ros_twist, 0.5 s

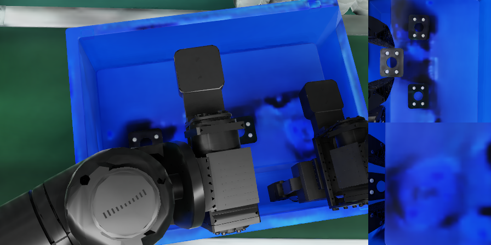R 487 -207 20, -6 0 -100, 15 -99 -1, 60. L 516 -27 138, 18 1 -98, 15 -99 1, 53. Camera 438 5 712, 25 -1 -97, 1 -100 2

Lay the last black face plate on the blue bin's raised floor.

right_twist: {linear: {x: 0.000, y: -0.003, z: 0.000}, angular: {x: -0.01, y: -0.01, z: 0.01}}
right_gripper: {position: 0.036}
left_twist: {linear: {x: 0.081, y: 0.010, z: -0.046}, angular: {x: 0.01, y: -0.03, z: 0.01}}
left_gripper: {position: 0.047}
